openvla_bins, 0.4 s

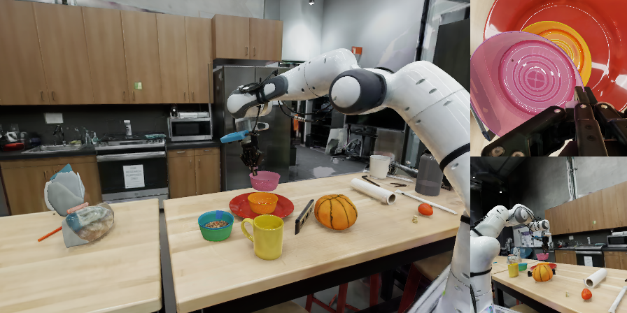R 79 67 995, 16 99 3, -61 8 79, 2. Camera 451, -1 -97 -24

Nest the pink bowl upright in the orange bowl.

129 138 130 127 127 127 1
